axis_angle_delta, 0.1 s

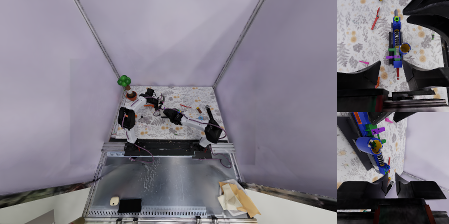R 313 -58 162, 82 11 -57, 58 -11 81, 24. L 366 60 137, 2 -83 -56, -100 -1 -2, 69. Camera -175 -4 972, 50 0 -87, 1 -100 0

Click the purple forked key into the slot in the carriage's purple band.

right position: 0.0 0.0 0.0; rotation: -0.32 -0.21 -0.93 0.1; gripper: 2.3
left position: -0.3 -0.5 -2.0; rotation: 0.34 0.68 0.65 3.0; gripper: 6.8
